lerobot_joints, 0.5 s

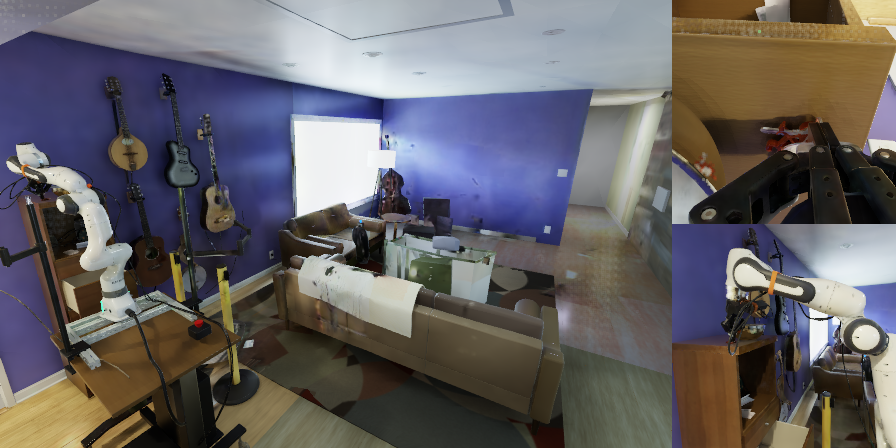R joints 10 9 3 -61 -10 86 7, 613 88 628, 31 -10 -95, -7 99 -13, 2. Camera -2014 610 1016, 56 -78 -28, -81 -58 0
{"j1.pos": 9.8, "j2.pos": 8.6, "j3.pos": 3.1, "j4.pos": -61.2, "j5.pos": -10.4, "j6.pos": 86.1, "j7.pos": 7.0, "grip.pos": 3}

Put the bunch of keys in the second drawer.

{"j1.pos": 9.6, "j2.pos": 7.2, "j3.pos": 3.1, "j4.pos": -63.7, "j5.pos": -10.1, "j6.pos": 87.5, "j7.pos": 7.7, "grip.pos": 0}
